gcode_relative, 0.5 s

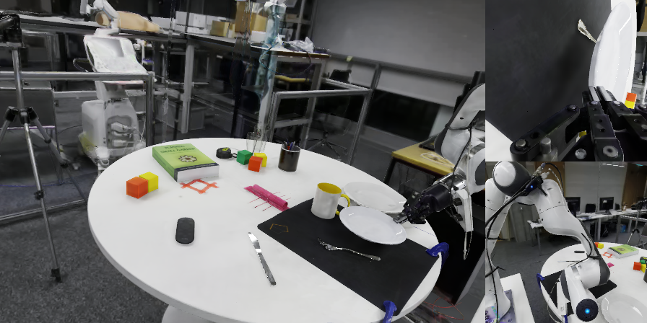R 421 -116 77, 37 76 -53, 23 48 85, 4. Camera 161 846 547, 65 -66 -38, -66 -74 13

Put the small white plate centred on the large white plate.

G91 G1 X0.0 Y-1.7 Z-0.2 A0.0 B0.0 C-0.2 S0.0
